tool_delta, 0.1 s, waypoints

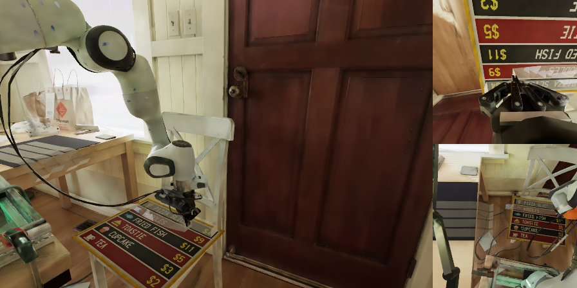R -120 559 756, 1 100 6, -83 -3 56, 2. Camera 325, 0 29 96, 100 1 0

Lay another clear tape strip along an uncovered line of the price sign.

R501455519503501497498
